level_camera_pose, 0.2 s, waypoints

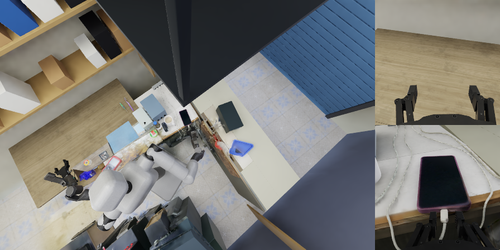R 7 1349 292, -30 26 92, 95 0 31, 26. L -962 1097 -51, -73 25 63, 65 -2 76, 72. Camera 1353, -1 97 23, 100 1 0
R502837323470526592595500531026 L260774237427525563565498576072

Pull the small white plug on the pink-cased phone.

R501839324469525592595500532000
